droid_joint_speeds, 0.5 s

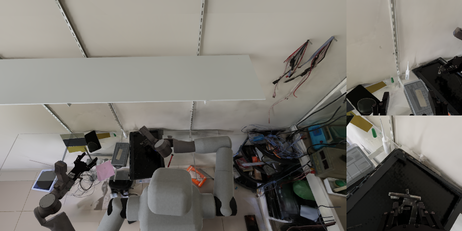R joints 91 12 -96 -102 123 29 -53, 416 158 83, 48 47 -74, 71 -70 1, 37. L joints 63 28 -93 -126 -64 34 -60, 256 441 253, 89 -38 -24, -39 -92 1, 70. Camera -98 -10 1182, 55 -1 -83, -2 -100 0

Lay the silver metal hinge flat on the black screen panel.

[-0.02, 0.00, 0.03, 0.01, 0.00, 0.04, -0.01, 1.00, 0.00, 0.00, 0.00, 0.00, 0.00, 0.00, 0.00, 0.00]
